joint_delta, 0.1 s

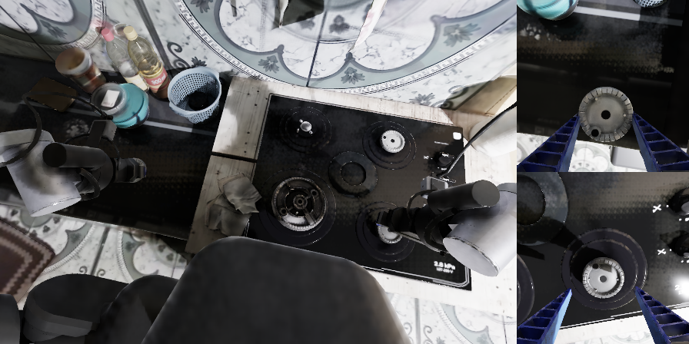R joints -75 -107 68 -136 -93 70 -28, 267 -317 168, 16 -3 -99, -18 -98 0, 86. L joints -31 126 -43 -141 79 42 26, 287 365 165, 36 6 -93, 17 -99 0, 65. Camera 139 -1 800, 31 6 -95, 19 -98 0

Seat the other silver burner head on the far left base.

R489493490501483512493501 L491490533500524529506483
